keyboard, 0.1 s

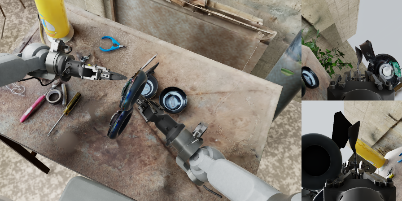R -61 787 419, -72 -15 67, 31 80 52, 8. L -85 773 452, 95 -13 -29, -27 -82 -51, 38. Camera 960, 0 90 44, 100 0 0

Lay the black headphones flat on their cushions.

R> x8 L> d5 s2 i1 e1 l1
